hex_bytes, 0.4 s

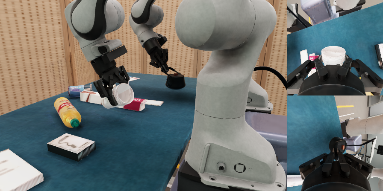R 104 191 1049, 46 76 -45, 54 -65 -54, 6. L -79 231 719, 41 91 -1, -52 23 -82, 71. Camera 325, 0 30 95, 100 1 0

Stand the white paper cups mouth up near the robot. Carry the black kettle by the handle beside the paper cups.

5DE9038EF7FA7518CDFFB92C8977EF9959DD6382A2
